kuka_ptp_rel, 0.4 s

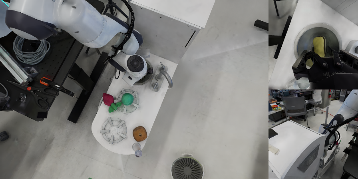R joints 9 86 6 -75 17 164 53, 590 174 -25, 0 21 -98, 86 50 11, 58. Camera 702 -129 1021, -10 19 -98, 89 46 0

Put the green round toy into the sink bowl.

PTP_REL {A1 -1.41, A2 -13.10, A3 -0.96, A4 -12.90, A5 -5.94, A6 -1.33, A7 -9.02}
GRIP(87.8)
